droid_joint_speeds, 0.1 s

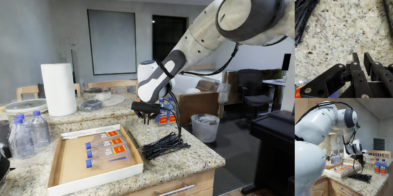R joints 2 39 6 -92 -22 146 58, 761 69 86, 30 -11 -95, 54 84 7, 15. Camera 10 431 438, 87 -43 -25, -44 -90 -1

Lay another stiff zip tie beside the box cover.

[-0.04, -0.21, -0.09, -0.25, 0.21, -0.15, 0.42, 0.82]
